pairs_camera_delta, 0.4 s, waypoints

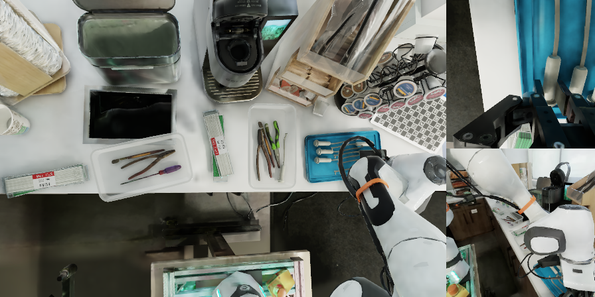R 529 74 957, 10 7 99, 1 -100 7, 21. Camera 891, 16 -6 -98

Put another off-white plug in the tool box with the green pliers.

position x=+1 y=-1 z=+5 rotation rx=+0.2 ry=+0.1 rz=+0.7 grip=-2
